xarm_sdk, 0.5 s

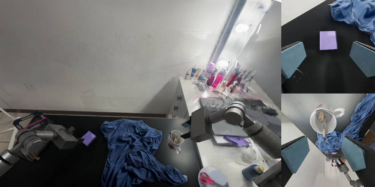R 428 -247 172, 14 46 -88, -95 30 1, 60. L 443 360 83, 41 -30 -86, -60 -80 -1, 82. Base. Camera 78 -1 821, 69 -2 -72, -1 -100 1
right.set_servo_cartesian([427.6, -247.5, 172.0, 179.6, 28.9, -107.5])
right.set_gripper_position(625)
left.set_servo_cartesian([443.1, 359.9, 82.9, -179.6, -30.5, -37.1])
left.set_gripper_position(850)
base.move(0.0, 0.0, 0.0)

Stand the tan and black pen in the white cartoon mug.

right.set_servo_cartesian([431.4, -253.1, 180.6, 180.5, 29.2, -107.7])
right.set_gripper_position(847)
left.set_servo_cartesian([443.4, 359.9, 83.1, -179.5, -30.5, -37.1])
